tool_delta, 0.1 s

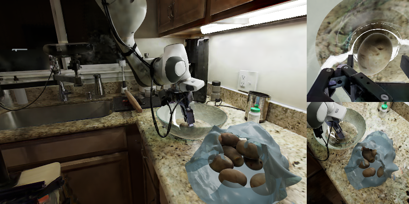R 150 320 626, 22 98 0, -4 1 100, 78. Camera 361, -1 31 95, 100 3 0

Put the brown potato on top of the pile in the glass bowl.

R502500481499501500499
